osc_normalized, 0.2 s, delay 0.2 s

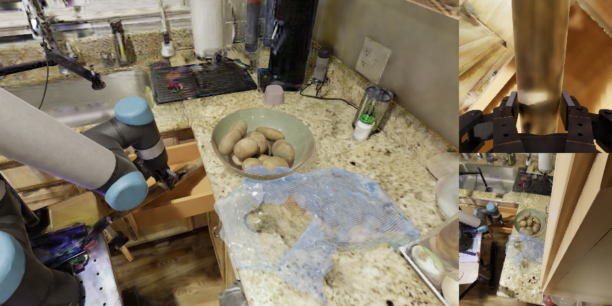R 348 192 -27, 10 5 -99, -46 89 0, 38. Camera 259 -353 606, 36 62 -70, 86 -50 0

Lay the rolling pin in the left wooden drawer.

[0.051, 0.021, -0.034, 0.007, -0.014, -0.038, 1.00]
